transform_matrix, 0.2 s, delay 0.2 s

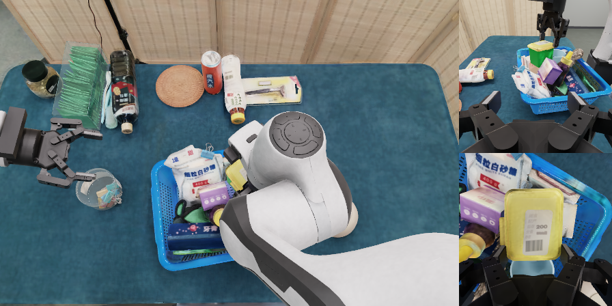R 353 -37 167, 7 7 -99, 69 -72 0, 66. L 374 316 222, 8 -92 -39, -100 -9 0, 85. Camera 148 7 854, 38 3 -92, 9 -100 0
right matrix: 0.718 0.692 0.072 0.353 0.688 -0.722 0.073 -0.037 0.103 -0.003 -0.995 0.167; gripper: 0.066
left matrix: 0.037 -0.996 0.084 0.374 -0.392 -0.091 -0.915 0.316 0.919 0.001 -0.394 0.222; gripper: 0.085

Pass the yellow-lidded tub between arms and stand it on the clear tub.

right matrix: 0.632 0.773 0.065 0.357 0.769 -0.635 0.079 -0.036 0.103 0.000 -0.995 0.244; gripper: 0.055
left matrix: 0.037 -0.996 0.084 0.374 -0.391 -0.092 -0.916 0.316 0.920 0.001 -0.393 0.222
